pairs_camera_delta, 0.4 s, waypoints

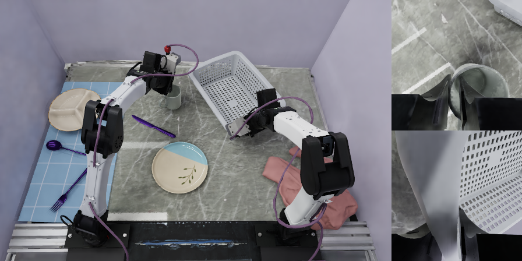R 225 -42 1059, -26 6 96, -41 -91 -6, 18. L -112 -175 1134, 39 -15 91, 84 47 -28, 12. Camera 961, 2 -52 -86

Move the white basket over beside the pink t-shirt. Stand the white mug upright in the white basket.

R: position x=+1 y=+3 z=+3 rotation rx=-1.0 ry=+0.2 rz=+0.5 grip=-18 | L: position x=+7 y=-16 z=-14 rotation rx=+3.2 ry=+1.6 rz=-0.1 grip=-12
